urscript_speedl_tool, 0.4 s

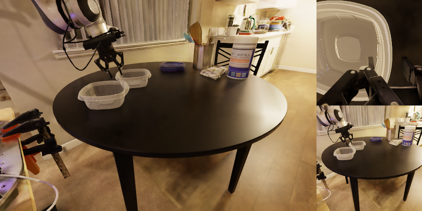R -214 189 692, 23 97 4, -96 23 -17, 46. Camera 248, -1 47 88, 100 2 0

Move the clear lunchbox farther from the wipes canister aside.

speedl(in_tool([0.000, 0.001, 0.020, 0.01, 0.02, 0.01]), a=5)
rq_move(247)
